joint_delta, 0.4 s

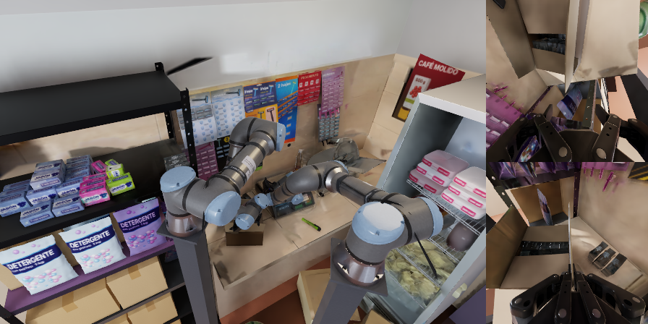R joints -56 -199 -36 -21 131 -67, 611 162 -468, -22 65 -73, 96 29 -3, 4. L joints -102 -175 -121 24 126 50, 335 256 -369, 9 58 -81, -88 -33 -34, 88. Camera -538 -82 748, 77 23 -60, 29 -96 0

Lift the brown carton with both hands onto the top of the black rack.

R500500500500500500496 L504441547546510524500
